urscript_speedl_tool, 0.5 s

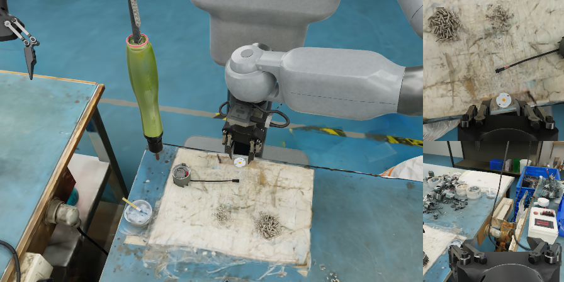R -384 491 511, 18 57 -80, -97 -1 -23, 89. L 70 754 515, 0 100 0, -94 0 34, 43. Camera 782, 0 80 60, 100 0 0

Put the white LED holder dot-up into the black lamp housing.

speedl(in_tool([0.000, 0.000, 0.000, 0.00, 0.00, 0.00]), a=5) # right
rq_move(0) # right
speedl(in_tool([-0.001, 0.000, 0.015, 0.00, 0.00, 0.00]), a=5) # left
rq_move(135) # left
